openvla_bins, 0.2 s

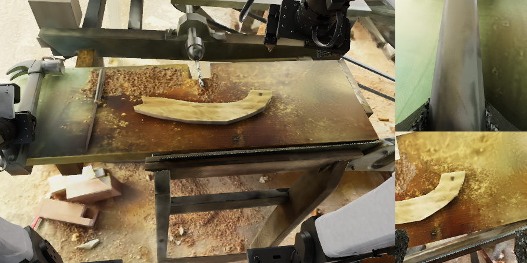R 185 -157 525, 4 19 98, 98 17 -7, 89. L -419 -24 674, -12 -24 96, 99 -7 10, 38. Camera 569, 3 -57 -82

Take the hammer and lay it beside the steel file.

128 128 128 128 128 128 243 128 128 128 128 128 128 0
